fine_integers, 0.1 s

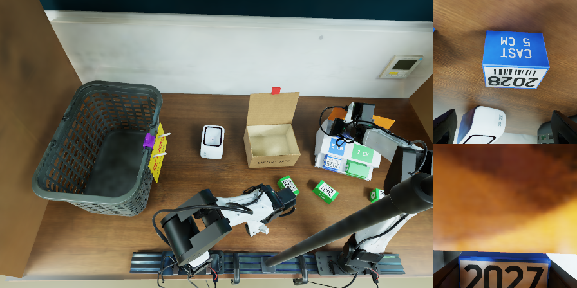R 494 -328 110, 64 -15 -76, -25 -97 -2, 57. L 187 103 90, 46 28 -84, -52 85 0, 75. Camera -119 211 940, 54 -3 -84, 0 -100 4
49430,-32752,10951,28602,-3820,10651,5740,18723,10314,9005,-7005,24916,2091,7545

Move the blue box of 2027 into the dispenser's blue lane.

48960,-32925,10283,28473,-3969,10218,7426,18718,10329,9002,-7006,24909,2076,7560
